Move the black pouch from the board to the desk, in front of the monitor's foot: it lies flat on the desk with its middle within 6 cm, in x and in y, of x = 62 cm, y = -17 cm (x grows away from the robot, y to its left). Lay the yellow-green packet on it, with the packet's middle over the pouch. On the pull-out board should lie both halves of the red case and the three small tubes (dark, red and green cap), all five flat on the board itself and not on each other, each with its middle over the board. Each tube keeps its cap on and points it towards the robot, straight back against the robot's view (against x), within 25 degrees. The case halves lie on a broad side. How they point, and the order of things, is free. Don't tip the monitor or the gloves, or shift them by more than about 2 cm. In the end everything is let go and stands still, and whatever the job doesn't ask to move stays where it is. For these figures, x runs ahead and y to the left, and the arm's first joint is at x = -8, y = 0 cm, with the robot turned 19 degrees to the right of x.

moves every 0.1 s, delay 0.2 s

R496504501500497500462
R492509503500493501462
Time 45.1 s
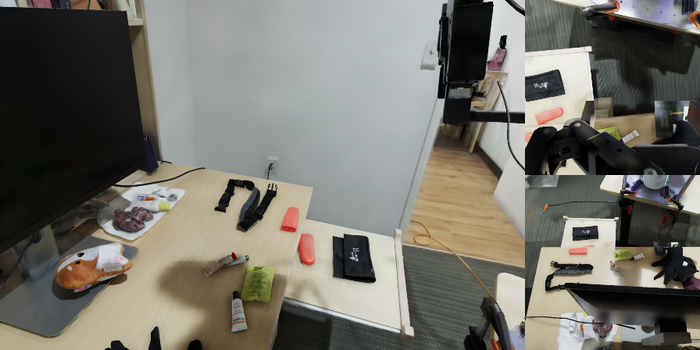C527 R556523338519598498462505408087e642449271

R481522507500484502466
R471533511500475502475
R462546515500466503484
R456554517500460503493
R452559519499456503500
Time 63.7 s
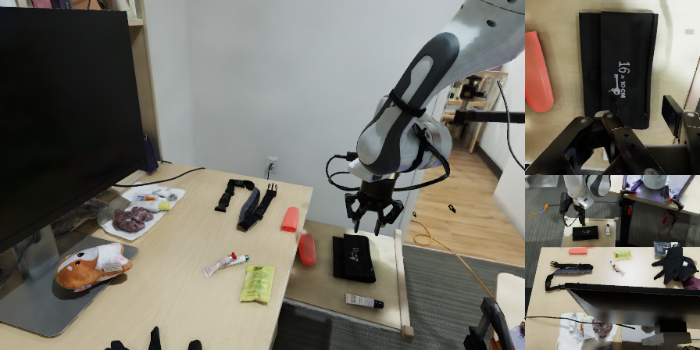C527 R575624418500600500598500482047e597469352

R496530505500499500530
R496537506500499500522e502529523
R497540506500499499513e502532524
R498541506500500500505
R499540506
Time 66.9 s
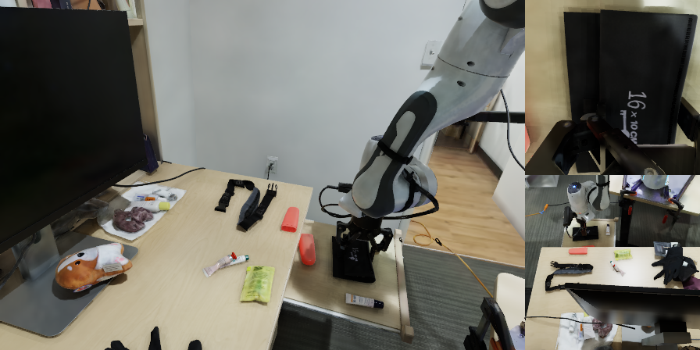C527 R574648420500600500599500483066e596488364

R500500499500499500460
R499500499500500500460
R500500499
R500500499
R500500499
R500500499
R500500499
R500500499
R500500499
R500500499
R500493499
R500486499
R500465499
R500445498
R496423495
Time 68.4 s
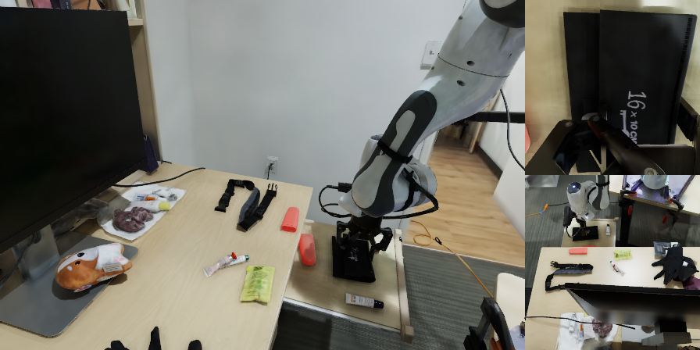C527 R574647420500600500599500483064e596486363

R493408492
R476409483e511435451
R461416475499503501490e504442449
R443440467499504501490
R431462463500504500490
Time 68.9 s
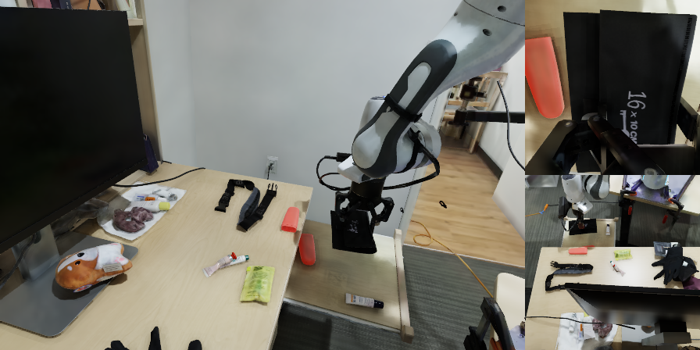C527 R568623421501600500599499485064e597471353

R423481462500505500490
R419492463500505500490
R419497466500505500490
R419497471500505500490
R418497476500505500490
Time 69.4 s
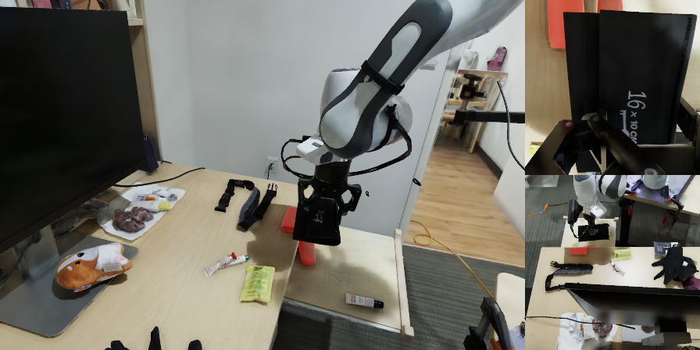C527 R541611407500600500598500482064e590463343

R415499479500505500490
R413502481500505501490
R412505481500505501490
R411506481500504500490
R411507482501504500490
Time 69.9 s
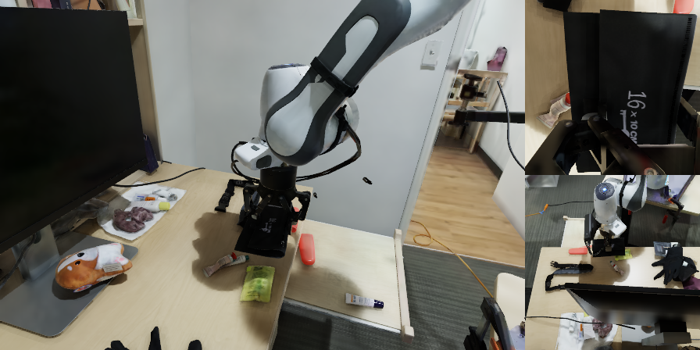C527 R510608394500600499598500479064e577465339

R409508482501504500490
R409510483501505500490
R413522485500504500490
R418533487501504500490
R439547496501503500490
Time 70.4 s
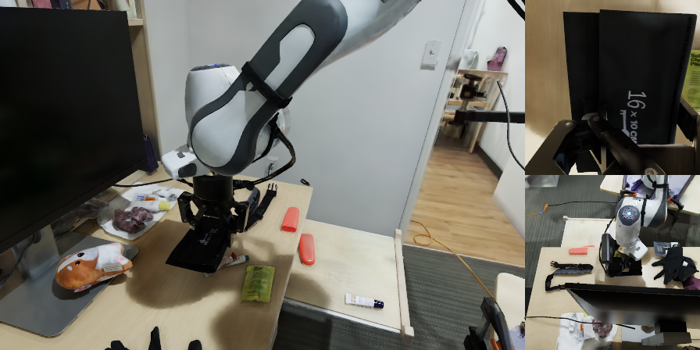C527 R479609382500600499597499477064e563474337

R458557503501503500490
R476553510501503500490
R486544514501503501490
R489529514502503501490
R488517512502502502490
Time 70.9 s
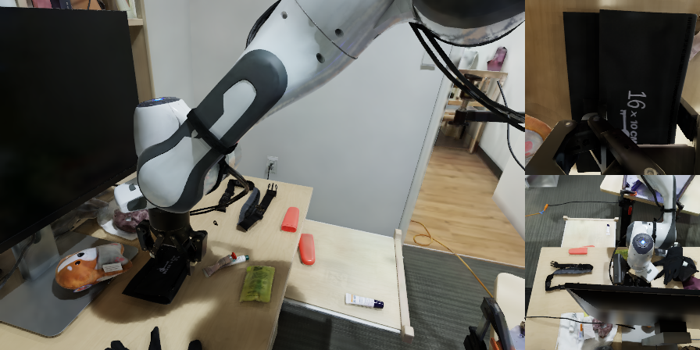C527 R463622375501600498597498476064e552490337

R488509510503502502490
R489505509503502502490
R491503508502502502490
R492503507502502502490
R493504507502502502490
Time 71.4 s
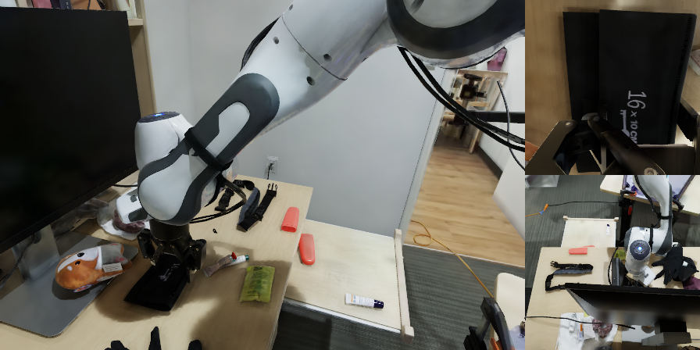C527 R462628377502600498597498475064e550496338

R494504506
R495504504
R497503502
R498501501
hold
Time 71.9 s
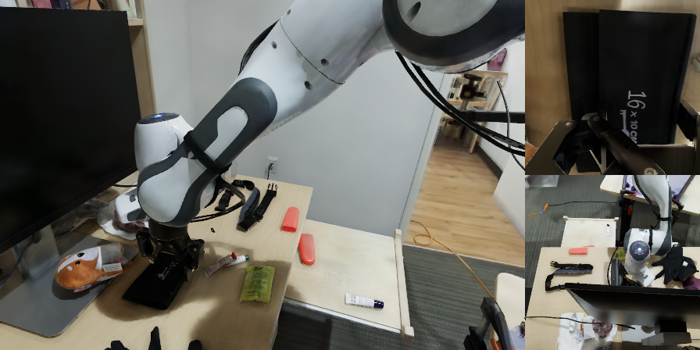C527 R460629379500600499596500474064e549497338

hold
hold
hold
R501499499500499500523
R501499499500499500523
R501499499500499500523
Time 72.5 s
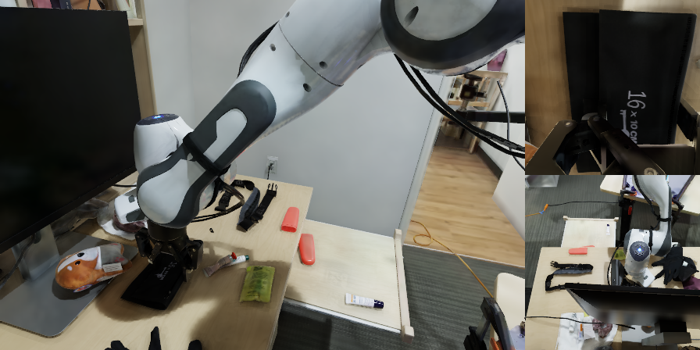C527 R460630379500600500596500473064e549498338

R501499499500500500516
R501499499500500500508
hold
hold
hold
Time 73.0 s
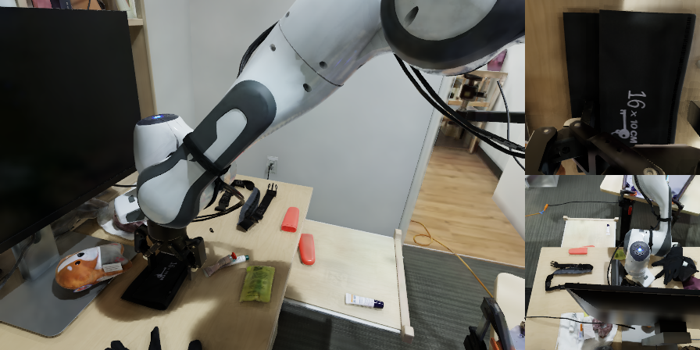C527 R460630379500600500596500474087e549498338

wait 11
R501492500
R501485500
R507468500
R514453499
R540450496499498499500
R565453492498496498500
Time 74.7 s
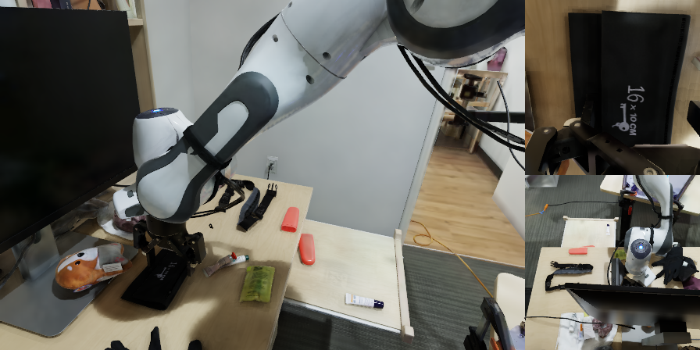C527 R459625379499600501597501474087e551494338

R586468488497493498500
R596481485497491500500
R594491483498491501500
R587496482498491501500
R568497483498492501500
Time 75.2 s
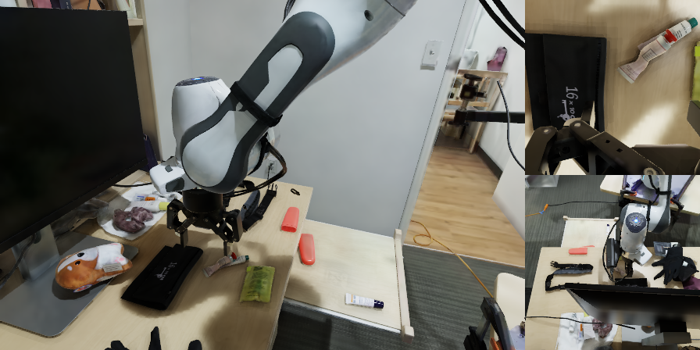C527 R482613380501600501597499478087e562475336

R551496486499492501500
R530494490499493501500
R516494494500494501500
R504494497500495502500
R498495500500496502500
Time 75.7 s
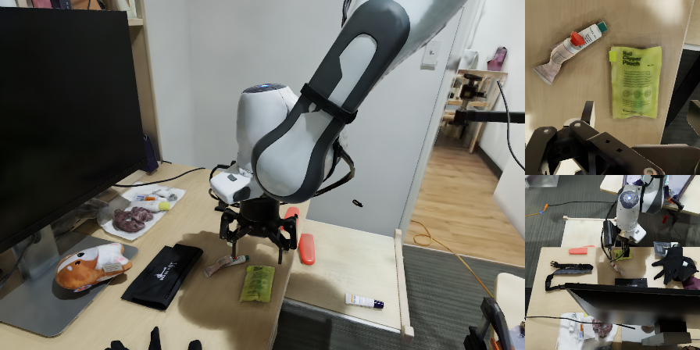C527 R506614376502600500599498483087e572464334

R496497501499496502500
R495497503499497501500
R494498503499497502500
R494498503499497502500
R494498503500497501500
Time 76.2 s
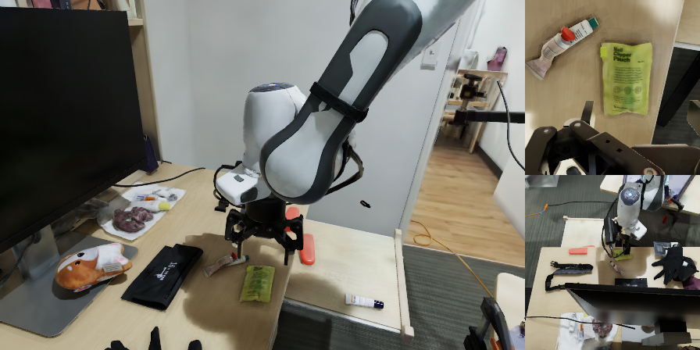C527 R508613374501600500599499484087e574463333

R495499503
R495499503
R496500502
R497501502
R499501501
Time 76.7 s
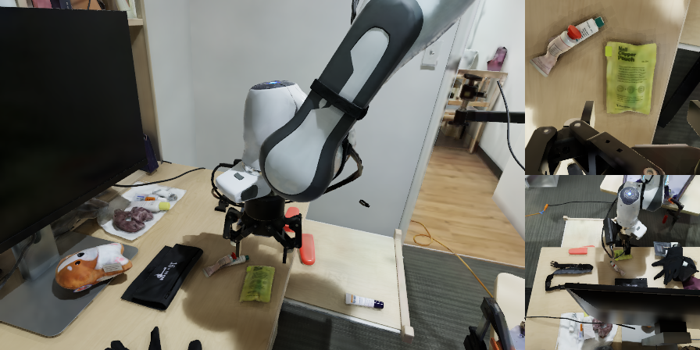C527 R507612375500600500599500487087e575463334

R500502501
R500502500
R500503500
R501503500
R500503500
R500502500
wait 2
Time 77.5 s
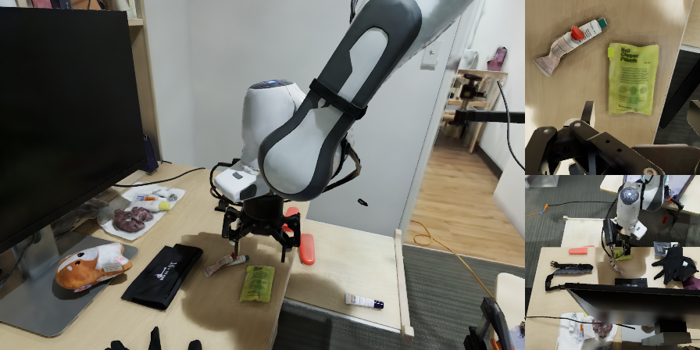C527 R506612375500600500599500487087e574463334

hold
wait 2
R500507501500501500493
R500514502500501500493
R500531502
R499545503
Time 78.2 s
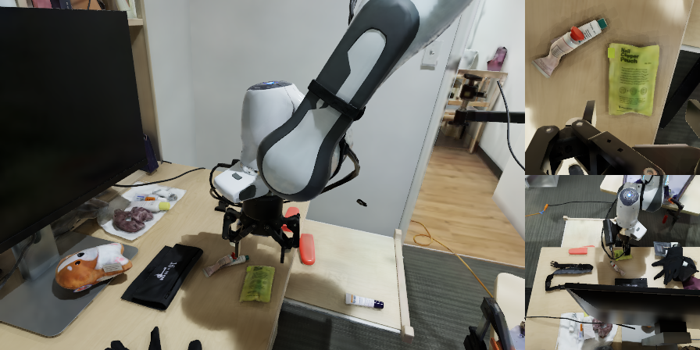C527 R506613375500600500599500487083e574464335

R497547502
R495544502
R494532502
R493520503
R493510504
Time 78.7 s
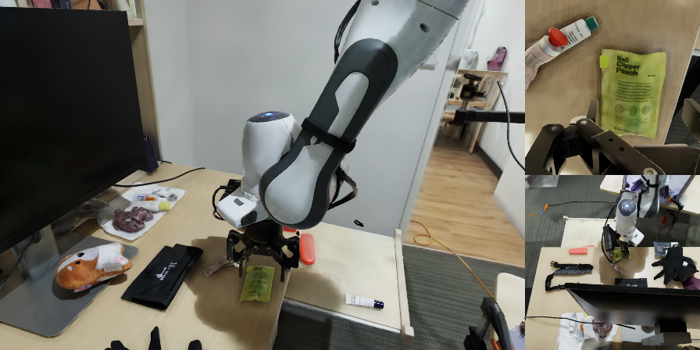C527 R508626375502600499599498487080e569471339

R494503503
R495500503
R496500502
R497500502
R497500501
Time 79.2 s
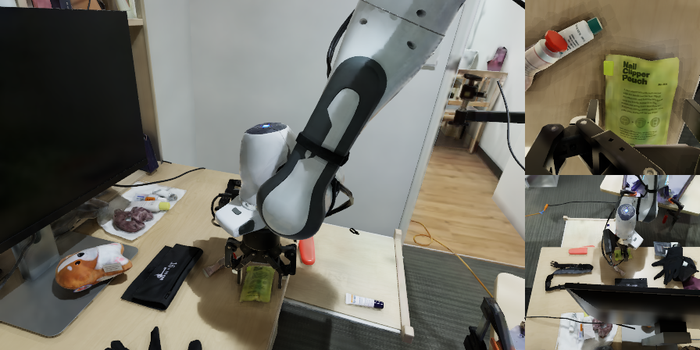C527 R507630376502600499599498487080e567475341

R498500501
hold
hold
hold
R502500498
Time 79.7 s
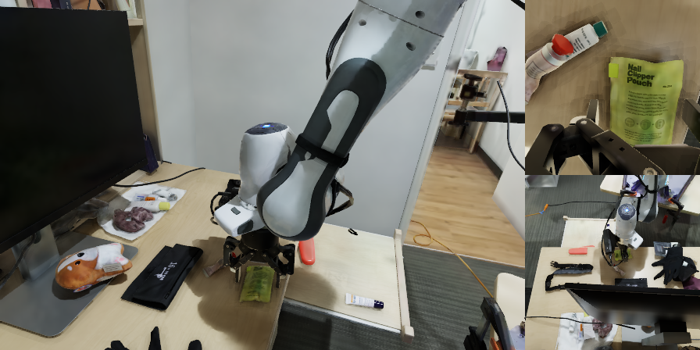C527 R506630376500600500599500486080e567475341

R502500498
R502500498
R501499498
R501499499
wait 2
R500499500500500500460
R500499500500500500460
R500499500500500500460
R500499500500500500460
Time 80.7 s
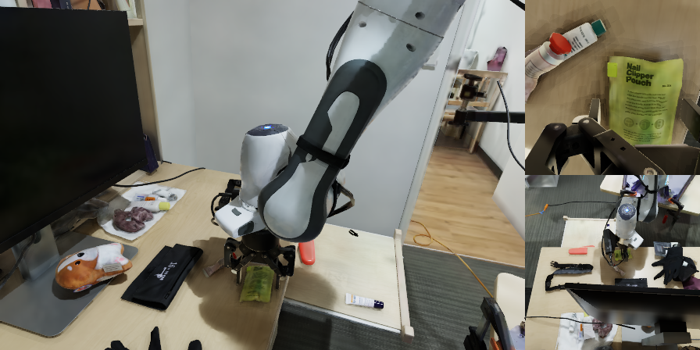C527 R506631376500600500599500486077e566475341

R500499500500500500460
R501499500500500500460
R501499500500500500460
R501499500500500500460
hold
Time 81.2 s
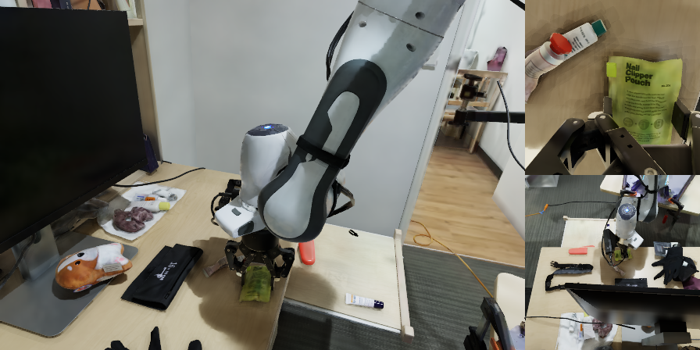C527 R506631376500600500599500486056e567475341

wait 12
R500493500
R500487500
R494469500
R489453499
R466450499498503499490
R446452500498506499490
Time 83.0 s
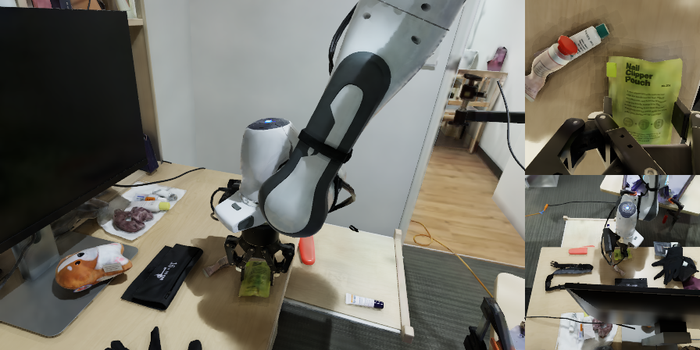C527 R505626377499600501599501487056e567473339

R425468501497508499490
R411484502497509499490
R406504502497509499490
R403519503496509499490
R418537505496507499490
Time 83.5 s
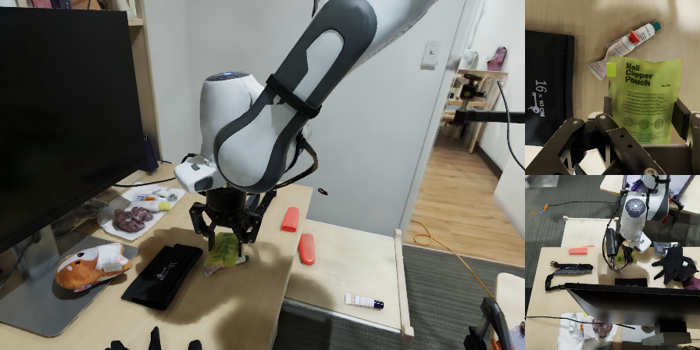C527 R486609378499600503598501481056e566470334

R433549507496505499490
R456551507496504499490
R472548506497503499490
R483536505497502499490
R488525503498502499490
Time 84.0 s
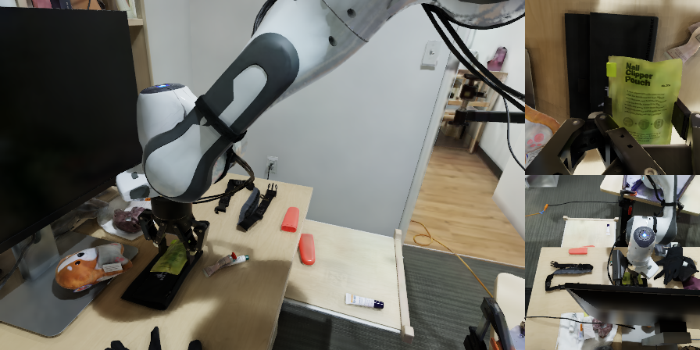C527 R463618378499600502597501476056e554486336

R490515502
R491510500
R492508499
R493508498
R494508498
